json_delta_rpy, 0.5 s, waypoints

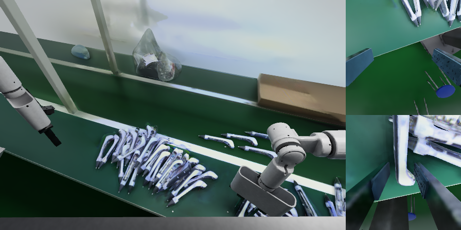R 220 -261 36, -15 12 -98, -63 -77 1, 37. L 411 430 237, -6 -3 -100, -63 -78 6, 94. Base. Camera 59 -1 709, 69 -1 -72, 0 -100 1

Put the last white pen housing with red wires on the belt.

{"right": {"position": {"x": -1.1, "y": -1.0, "z": -16.6}, "rotation": {"roll": -0.1, "pitch": 0.1, "yaw": 0.1}, "grip": 0.30}, "left": {"position": {"x": -0.1, "y": -0.2, "z": 0.1}}}
